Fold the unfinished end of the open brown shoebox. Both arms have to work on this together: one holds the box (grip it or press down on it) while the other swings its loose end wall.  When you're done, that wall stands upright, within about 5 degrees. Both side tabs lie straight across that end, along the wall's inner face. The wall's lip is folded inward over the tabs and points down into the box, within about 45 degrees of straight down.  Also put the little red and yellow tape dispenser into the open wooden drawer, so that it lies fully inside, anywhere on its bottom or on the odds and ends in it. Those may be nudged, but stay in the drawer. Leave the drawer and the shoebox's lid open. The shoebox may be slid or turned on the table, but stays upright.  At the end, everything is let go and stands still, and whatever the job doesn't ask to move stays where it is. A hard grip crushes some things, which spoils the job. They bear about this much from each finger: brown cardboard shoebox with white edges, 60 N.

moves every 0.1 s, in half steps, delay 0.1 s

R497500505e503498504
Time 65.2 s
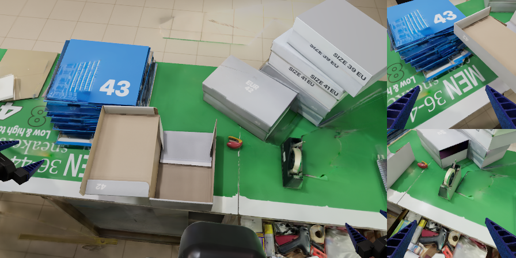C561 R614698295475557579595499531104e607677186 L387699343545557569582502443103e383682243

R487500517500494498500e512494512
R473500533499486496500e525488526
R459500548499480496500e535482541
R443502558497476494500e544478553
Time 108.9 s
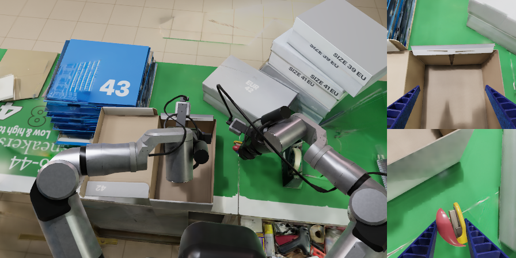C561 R546742365465588531555493583041e600665289 L498718370504574568600500494103e433655306

R500490474
R501490471500502500490
R501490471
R500490476500502500490
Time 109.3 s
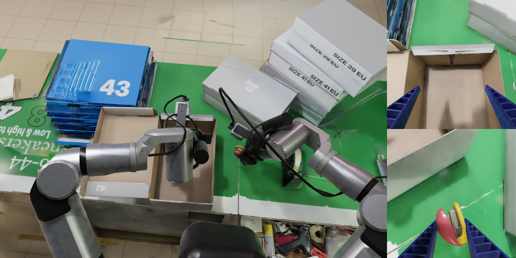C561 R546740360466588532557493582041e603662286 L498718370504574568600500494103e433655306

R500490476
R500490474502502500490
R500490474
R499490472500502500490
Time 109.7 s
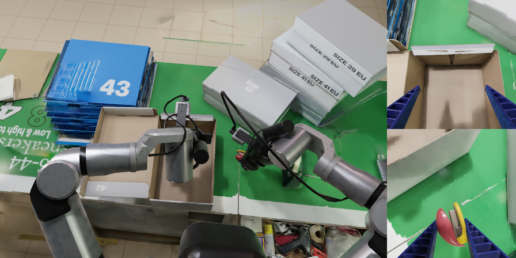C561 R547739355466588533558492581041e606660282 L498718370504574568600500494103e433655306

R501490471
R501490471
R501492471500502500490
R500492476
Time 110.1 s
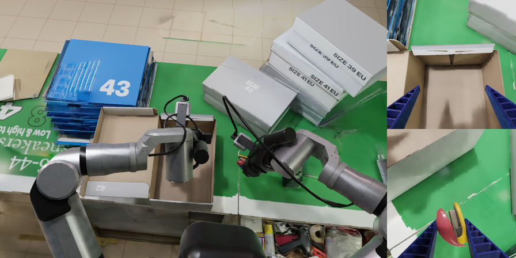C561 R547737349467588533560493580041e609658278 L498718370504574568600500494103e433655306

R500492474500502500490
R502492473
R503492471500502500490
R503490471
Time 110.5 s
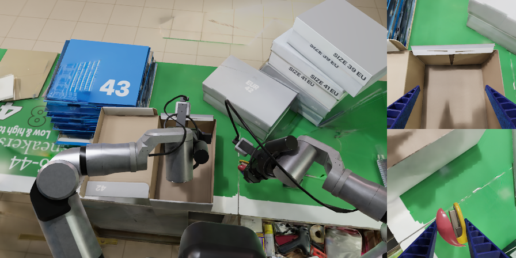C561 R548735344467588534562493578041e611657274 L498718370504574568600500494103e433655306

R501490471500502500490
R501492471
R501492471500502498490
R502492473
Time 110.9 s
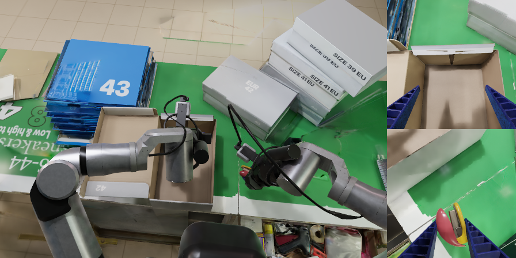C561 R549734338468589534563493577041e613656270 L498718370504574568600500494103e433655306

R500492476502502500490
R501492480
R501494480
R501494482
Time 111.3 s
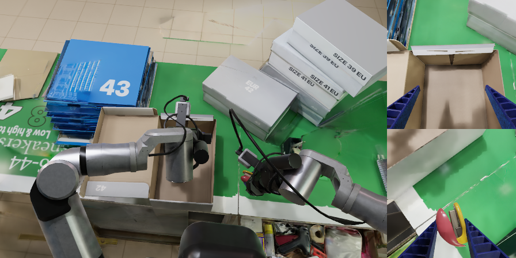C561 R549733334469588535564493576041e615655267 L498718370504574568600500494103e433655306

R499494484500502500490
R500494488
R500492488
R500494488
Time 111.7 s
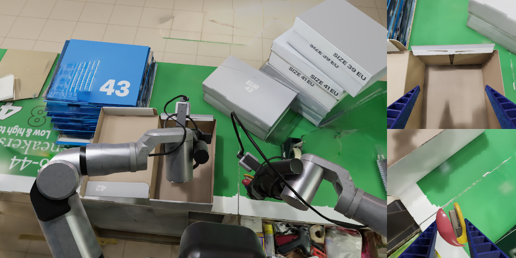C561 R549732331469589535565493575041e616655265 L498718370504574568600500494103e433655306

R498494490
R498494490500502500490
R499494492
R499494492
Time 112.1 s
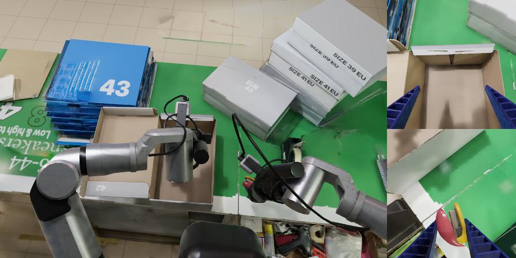C561 R550732329470589535566493575041e616655264 L498718370504574568600500494103e433655306

R499494492
R498494490
R498496490
R498496490
